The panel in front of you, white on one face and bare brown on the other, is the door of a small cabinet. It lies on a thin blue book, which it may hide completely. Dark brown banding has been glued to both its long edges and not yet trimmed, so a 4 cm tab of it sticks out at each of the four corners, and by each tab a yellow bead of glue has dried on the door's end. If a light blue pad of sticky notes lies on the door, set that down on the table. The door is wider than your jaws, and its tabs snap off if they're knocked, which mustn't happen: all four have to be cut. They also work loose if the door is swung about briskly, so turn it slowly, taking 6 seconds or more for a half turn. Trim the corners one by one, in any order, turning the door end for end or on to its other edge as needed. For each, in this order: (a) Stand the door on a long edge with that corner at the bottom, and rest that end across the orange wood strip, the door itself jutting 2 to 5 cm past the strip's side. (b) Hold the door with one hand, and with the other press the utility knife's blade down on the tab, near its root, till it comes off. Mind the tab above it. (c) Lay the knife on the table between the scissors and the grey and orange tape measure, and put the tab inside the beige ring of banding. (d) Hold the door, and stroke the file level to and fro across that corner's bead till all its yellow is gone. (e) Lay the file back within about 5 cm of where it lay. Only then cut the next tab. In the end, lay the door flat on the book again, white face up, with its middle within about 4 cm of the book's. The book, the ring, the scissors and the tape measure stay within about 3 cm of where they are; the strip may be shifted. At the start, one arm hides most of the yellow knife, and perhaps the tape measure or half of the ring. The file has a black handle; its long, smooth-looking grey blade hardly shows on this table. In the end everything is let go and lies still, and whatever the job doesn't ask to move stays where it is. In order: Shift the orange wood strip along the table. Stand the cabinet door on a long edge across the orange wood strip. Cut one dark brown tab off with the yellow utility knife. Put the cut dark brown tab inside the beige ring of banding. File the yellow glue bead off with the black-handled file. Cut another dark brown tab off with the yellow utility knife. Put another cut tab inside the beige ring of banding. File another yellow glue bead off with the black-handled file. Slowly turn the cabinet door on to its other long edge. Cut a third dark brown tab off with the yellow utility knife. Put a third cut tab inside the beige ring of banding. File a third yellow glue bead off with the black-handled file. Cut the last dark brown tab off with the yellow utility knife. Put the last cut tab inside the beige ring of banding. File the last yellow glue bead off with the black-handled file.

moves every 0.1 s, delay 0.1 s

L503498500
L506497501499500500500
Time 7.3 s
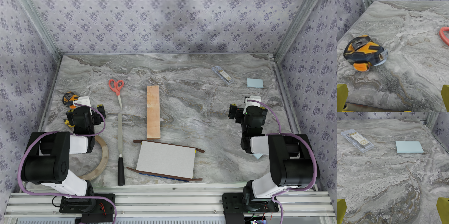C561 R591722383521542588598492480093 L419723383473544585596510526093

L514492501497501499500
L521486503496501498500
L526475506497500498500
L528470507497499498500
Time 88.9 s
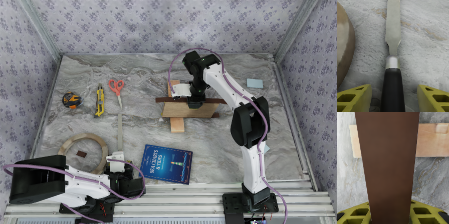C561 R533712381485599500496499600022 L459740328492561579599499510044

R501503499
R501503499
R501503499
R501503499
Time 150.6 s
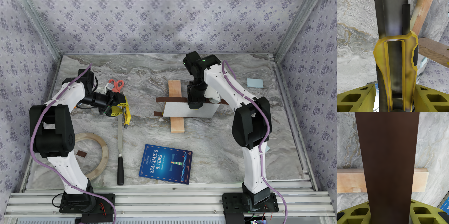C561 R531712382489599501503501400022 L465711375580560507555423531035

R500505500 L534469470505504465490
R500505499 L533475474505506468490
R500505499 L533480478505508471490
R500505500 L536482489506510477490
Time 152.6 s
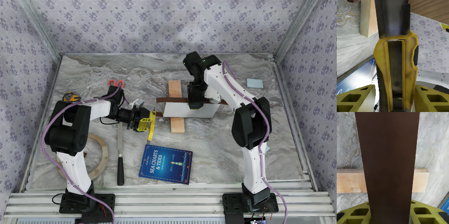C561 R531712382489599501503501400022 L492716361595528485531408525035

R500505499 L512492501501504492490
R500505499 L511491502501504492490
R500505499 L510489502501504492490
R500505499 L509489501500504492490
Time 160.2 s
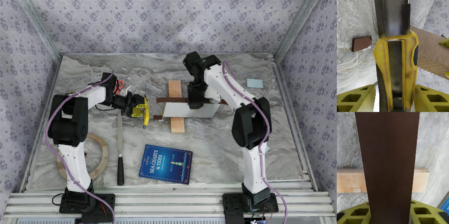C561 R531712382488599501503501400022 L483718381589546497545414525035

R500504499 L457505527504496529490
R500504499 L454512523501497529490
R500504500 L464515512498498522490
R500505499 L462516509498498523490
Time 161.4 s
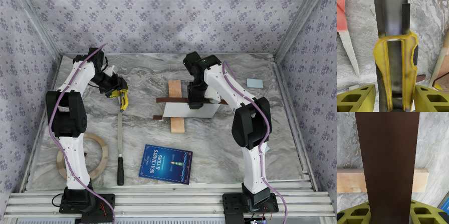C561 R531712382488599501503501400022 L457718401548587508586451515035

R500505499 L452511502497500523490
R500504499 L447512499496501525490
R500504499 L454510499496501521490
R500504499 L449510499496501523490
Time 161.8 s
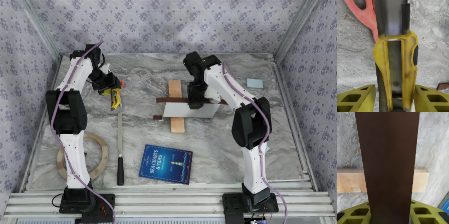C561 R531712382488599501503501400022 L445721404530595508594469513035

R500504499 L446510498495501525490
R500505499 L454509497495500521490
R500505499 L456513496495500520490
R500505499 L457518494494501519490
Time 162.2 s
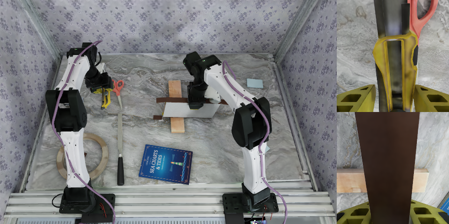C561 R531712382488599501503501400022 L436723405516599506598484511035

R500504499 L464525494494500516490
R500504499 L470528495495500513490
R500504500 L476524496496499510490
R500504500 L481523497497499508490
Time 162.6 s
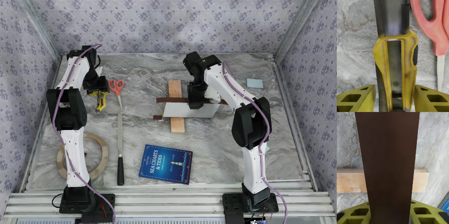C561 R531712382488599501503501400022 L431729404507600502599492509035

R500504499 L483523497498498507490
R500504499 L483523497498498507490
R500504499 L484521497498498507490
R500504499 L484518498498498507490
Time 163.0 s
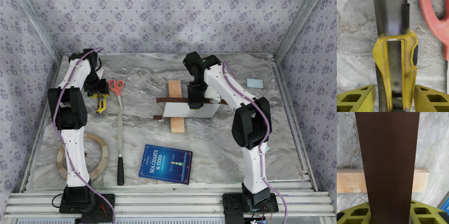C561 R531712382488599501503501400022 L430733404507600501599493509035

R500505499 L484518497498498506490
R500505499 L484518496497498506490
R500504499 L485518496497498506490
R500504500 L485516496498497506490
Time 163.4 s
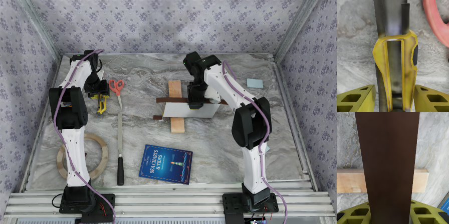C561 R531712382488599501503501400022 L430735405507600501599493509035

R500504499 L485513496498497506490
R500504499 L485510496498497506490
R500504499 L485508496498497506490
R500504499 L485508496498497506490
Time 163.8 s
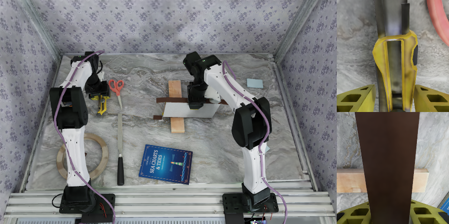C561 R531712382488599501503501400022 L430737405507600500599493509035

R500504499 L485508496498497506490
R500505499 L486508496498498506490
R500504499 L490506496499498504490
R500504499 L494503498
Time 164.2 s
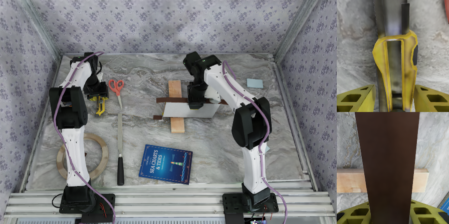C561 R531712382488599501503501400022 L427738404503600499599497510035

R500504499 L498501499
R500504499 L500497502
R500504499 L501497501
R500504499 L501497501
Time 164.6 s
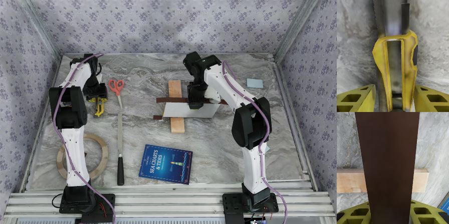C561 R531712382488599501503501400022 L426739404501600499599499510035

R500504499 L501497501
R500504500 L501497500
R500505499 L501497500
R500504499 L501497500
R500504499 L501498500
R500504500 L501498500
R500504500 L501498500500500500517
R500504499 L501497501500500500517
R500504499 L501497501500500500516
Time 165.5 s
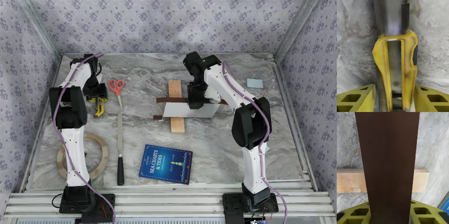C561 R531712382488599501503501400022 L426740403501600499599499511043

R500505499 L501497501
R500505499 L501497501
R500504499 L501497501
R500504499 L501492501
R500504499 L501487500501500500500
R500505499 L501475499
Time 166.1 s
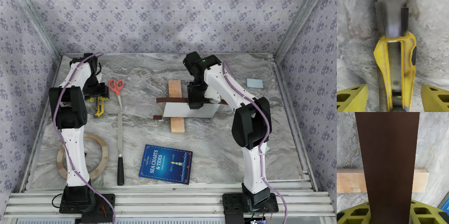C561 R531712382488599501503501400022 L426738404501600500599499511051

R500504499 L502464497501500500500
R500504499 L506456496502496499500
R500504499 L511455493501493498500
R500504499 L519465488498486496500
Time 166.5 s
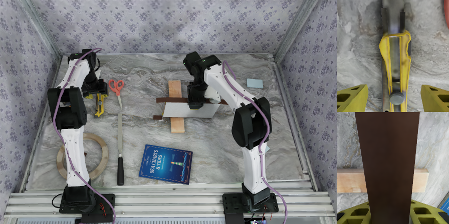C561 R531712382488599501503501400022 L426730404501600501599499514051

R500504500 L526476485496482494500
R500504499 L534486481494478492500
R500504499 L540490480493476490500
R500504499 L541491479493475489500
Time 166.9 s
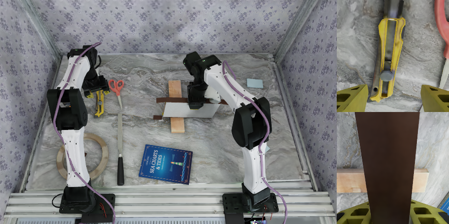C561 R531712382488599501503501400022 L431726402503600498595498531051

R500505499 L540493477492474489500
R500505499 L540494477492473489500
R500504499 L540494478492473489500
R500504500 L541493479492473489500
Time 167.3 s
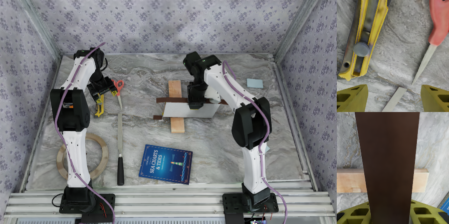C561 R531712382488599501503501400022 L442726396512599493582494556051

R500505500 L541493482493472488500
R500504499 L541493484494472489500
R500504499 L541493485495472489500
R500504499 L541493487496473489500
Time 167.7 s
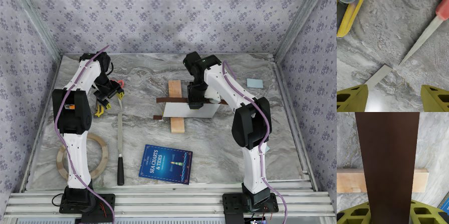C561 R531712382488599501503501400022 L450726391521597489566494575051

R500504499 L541493488496473488500
R500504500 L541494489496472488500
R500504499 L541494489496472488500
R500504499 L541494489495472488500
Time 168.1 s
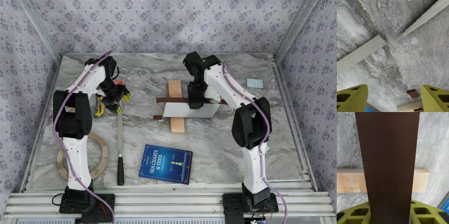C561 R531712382488599501503501400022 L460725386530595490544496590051

R500504499 L542493490496473488500
R500504500 L542494491496474488500
R500504499 L541496492496475488500
R500504500 L540499495497480490500
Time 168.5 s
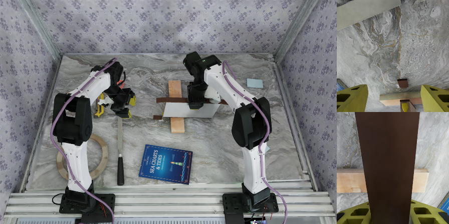C561 R531712382488599501503501400022 L471725382539592494516500599051

R500504500 L537502498499485491500
R500504499 L531502500500490493500
R500504499 L526502501501494494500
R500504499 L522501501501497494500
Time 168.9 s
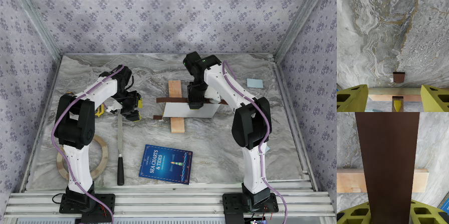C561 R531712382488599501503501400022 L478727381542591497504501600051

R500504500 L520502500501499495500
R500504499 L519504497500500495500
R500504499 L518506496499501496500
R499504499 L515507495499501496500
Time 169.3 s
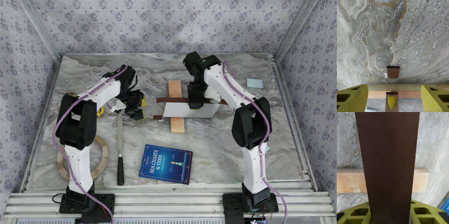C561 R531712382488599501503501400022 L482727383544590500501499600051

R500504500 L514508495498501497500
R500504500 L514510495498501497500
R500505499 L514511494498501497500
R500504499 L512511494498502497500
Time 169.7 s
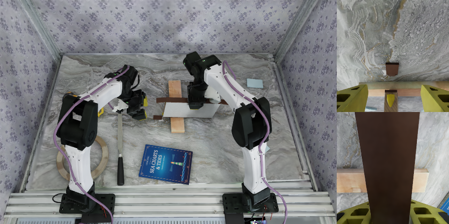C561 R531712382488599501503501400022 L484727383544590501501498600051

R500504499 L509511494498502497500
R500504499 L508511493497502498500
R500504499 L507512493497502498500
R500505499 L507512493497502498500
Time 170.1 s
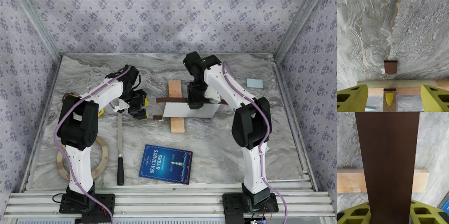C561 R531712382488599501503501400022 L485727383545590502501497600051

R500504500 L506511493497501498500
R500504499 L505509495497501498500
R500504499 L503504498
R500504500
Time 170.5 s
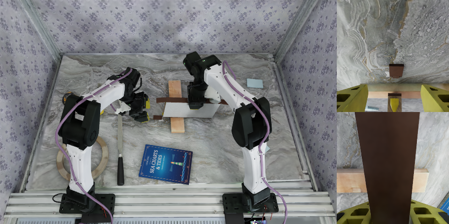C561 R531712382488599501503501400022 L486730381546589499502500600051

R500505500
R500504499
R500504499
R499505499
R499504499 L501501501501500500493
R500504499 L503503501501500500493
